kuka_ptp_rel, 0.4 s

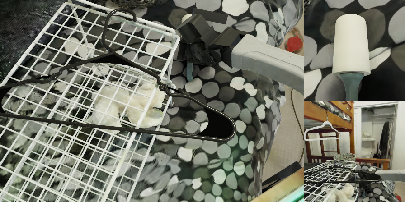R joints 20 146 128 -37 29 49, 584 156 336, 63 -28 -73, -56 -81 -17, 58. Camera 209 503 1074, 37 -20 -91, -48 -88 0

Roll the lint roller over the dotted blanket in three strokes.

PTP_REL {A1 0.79, A2 -10.91, A3 -12.46, A4 0.41, A5 0.52, A6 1.14}
GRIP(74.0)
